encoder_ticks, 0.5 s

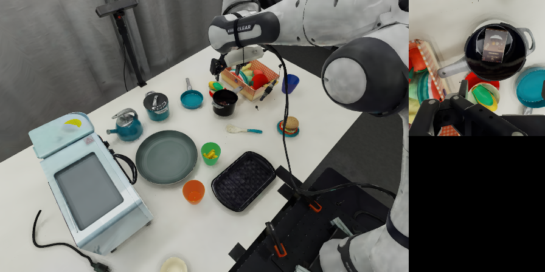R joints -16 36 0 -83 0 124 4, 701 -207 194, 4 -2 -100, 34 94 0, 88. Camera 230 342 798, 42 -38 -82, -67 -74 0
1864,2462,2045,1101,2048,3458,2088,88

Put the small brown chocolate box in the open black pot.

1865,2460,2042,1096,2047,3459,2093,88
